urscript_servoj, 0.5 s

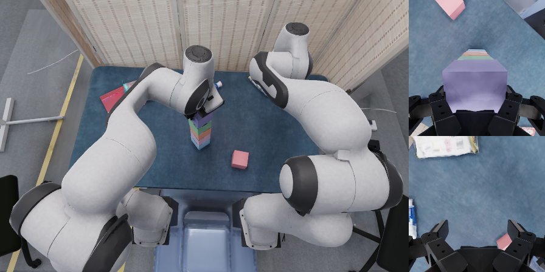R joints 4 -8 -4 -129 -1 121 8, 500 -252 297, 0 0 -100, -79 -61 0, 85. L joints -17 -24 -12 -138 -5 113 71, 359 36 339, -1 0 -100, -61 79 1, 64. Camera -39 12 1123, 36 0 -93, 3 -100 0
servoj([0.0715, -0.1344, -0.0783, -2.2453, -0.0150, 2.1131, 0.1309]) # right
rq_move(0) # right
servoj([-0.3046, -0.4275, -0.2137, -2.4071, -0.0950, 1.9789, 1.2410]) # left
rq_move(62) # left

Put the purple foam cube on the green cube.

servoj([-0.3042, -0.4182, -0.2145, -2.4102, -0.0939, 1.9918, 1.2410]) # left
rq_move(181) # left
